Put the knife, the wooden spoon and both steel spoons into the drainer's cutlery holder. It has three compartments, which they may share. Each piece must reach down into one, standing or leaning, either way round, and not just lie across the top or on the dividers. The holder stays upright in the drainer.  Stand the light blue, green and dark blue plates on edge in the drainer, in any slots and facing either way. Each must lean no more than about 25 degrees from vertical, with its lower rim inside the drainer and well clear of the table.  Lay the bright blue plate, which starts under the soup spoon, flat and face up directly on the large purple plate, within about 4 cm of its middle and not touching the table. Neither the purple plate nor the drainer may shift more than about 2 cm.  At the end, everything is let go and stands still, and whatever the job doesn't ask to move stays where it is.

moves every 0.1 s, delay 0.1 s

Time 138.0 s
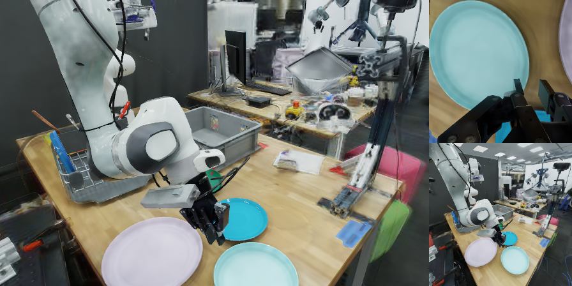C526 R492625363531593480421537549026e411474368

R504521493
R506520495
R507518498
R507517499
R506514500
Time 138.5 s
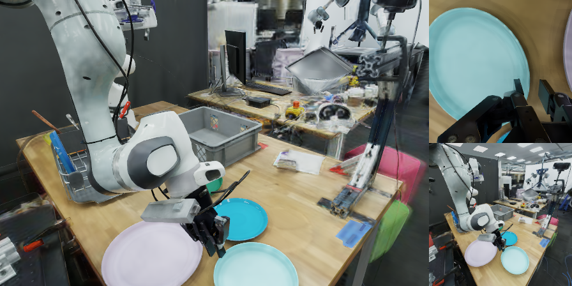C526 R492631360531593479421537548026e414479371

R506514500
R505514500
R505513500
R505513500
R505513500
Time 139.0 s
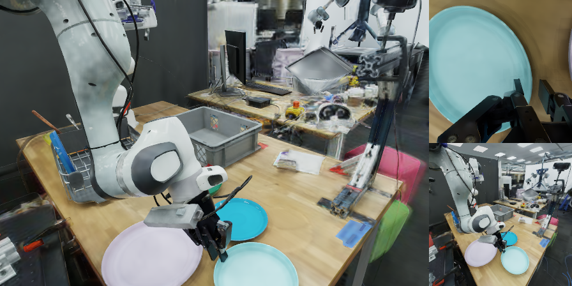C526 R493634359531593479421537548026e416482372

R504511501
R503509501
R503508501
R502507501
R502506501
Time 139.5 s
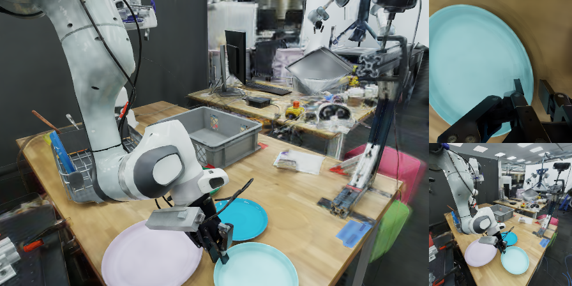C526 R494635359531593479421537548026e417483372

R502506500
R502504500
R501502500
hold
hold
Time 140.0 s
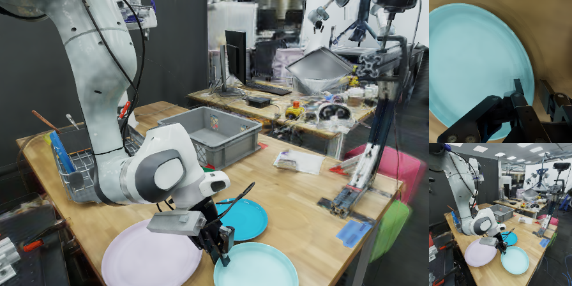C526 R494637359531593480421536550026e419484372

hold
hold
hold
R500499500499499500474
R499499500499499500474
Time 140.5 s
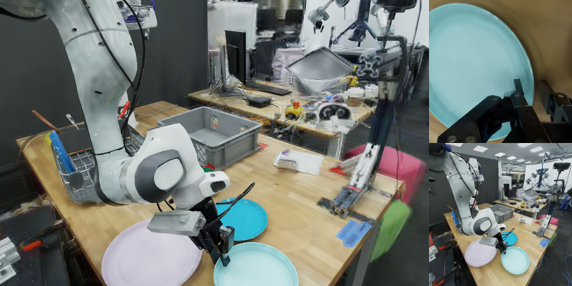C526 R494637359531593480422536550025e419485372

R499499500499499500475
R500499500499499500491
hold
R500499498
R500499497
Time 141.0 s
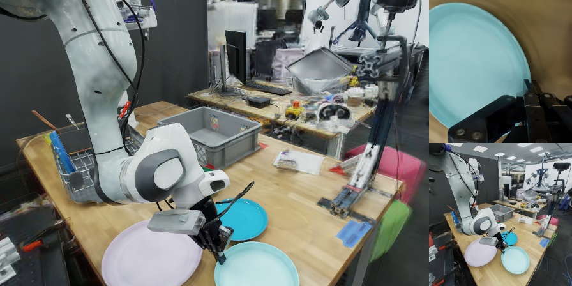C526 R494637360531593481421536550003e419485372

R500499497
R500499497
R499499498
hold
hold
